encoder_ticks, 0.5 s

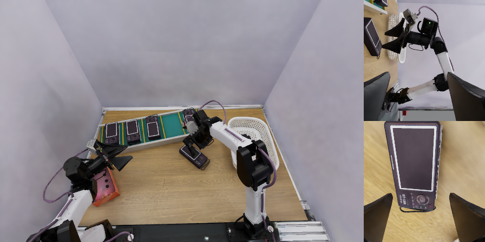R joints 23 117 93 -51 -13 -19, 376 -111 73, 14 33 -93, 70 -70 -14, 86. L joints 17 67 23 43 62 -90, 292 218 238, 70 -72 -2, 3 0 100, 86. Camera -66 -8 887, 62 -3 -78, -5 -100 -1
2308,3379,3111,1468,1895,1834,86,2237,2808,2307,2540,2758,1018,86

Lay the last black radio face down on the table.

2311,3378,3091,1484,1897,1849,86,2237,2808,2307,2540,2758,1018,86
